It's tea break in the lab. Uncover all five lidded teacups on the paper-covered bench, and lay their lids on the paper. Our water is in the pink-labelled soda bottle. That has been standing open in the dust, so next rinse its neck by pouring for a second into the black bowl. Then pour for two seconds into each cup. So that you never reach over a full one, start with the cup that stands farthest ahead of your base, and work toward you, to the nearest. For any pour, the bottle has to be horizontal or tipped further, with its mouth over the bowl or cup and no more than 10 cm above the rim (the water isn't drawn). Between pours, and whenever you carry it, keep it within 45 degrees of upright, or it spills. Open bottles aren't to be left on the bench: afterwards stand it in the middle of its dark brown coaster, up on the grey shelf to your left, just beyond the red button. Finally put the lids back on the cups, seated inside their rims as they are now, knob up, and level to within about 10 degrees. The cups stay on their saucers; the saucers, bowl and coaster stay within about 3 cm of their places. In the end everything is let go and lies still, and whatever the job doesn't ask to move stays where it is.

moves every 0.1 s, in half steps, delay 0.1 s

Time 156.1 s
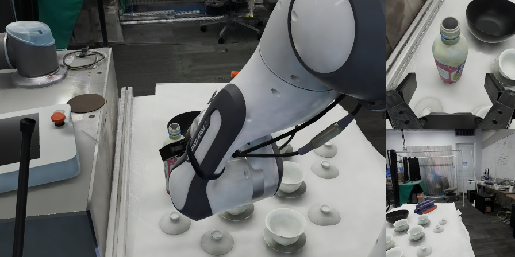C533 R489641445469568566591500542085e542527336

hold
hold
hold
hold
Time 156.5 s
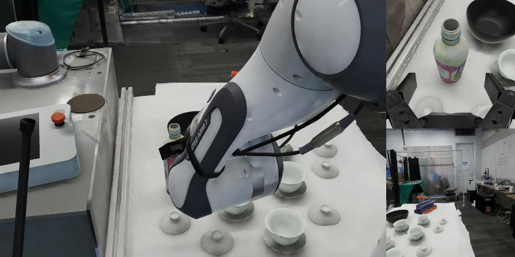C533 R489640444470569566591500542085e542527335

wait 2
R496510510
R492518517
R483538537
R473556555
R472554560
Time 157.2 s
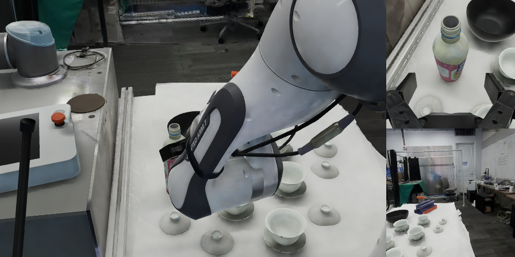C533 R489642445470569565591499542085e542527337

R468556567
R468552567
R471548564504500504500
R472542560504500504500
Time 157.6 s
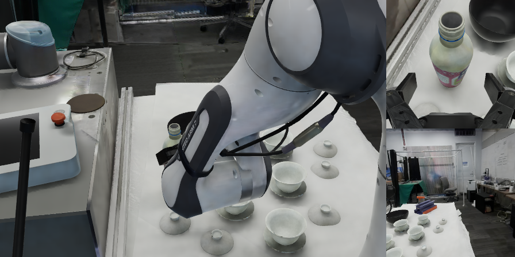C533 R486648450470571564591500543085e539531345

R478538554504500504500
R482528544506500503500
R483522540506500503500
R486520537506500503500
